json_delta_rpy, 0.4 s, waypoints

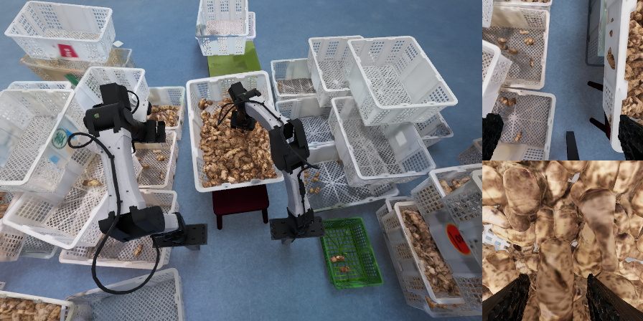R 433 -37 406, 25 11 -96, -15 -98 -15, 49. L 271 274 607, 44 0 -90, -1 -100 -1, 94. Camera -170 -18 1214, 47 -1 -88, -6 -100 -2

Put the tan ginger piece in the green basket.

{"right": {"position": {"x": 2.0, "y": 2.5, "z": -5.4}, "rotation": {"roll": -0.2, "pitch": -0.6, "yaw": 1.7}, "grip": 0.53}, "left": {"position": {"x": -0.2, "y": 0.0, "z": 0.2}}}
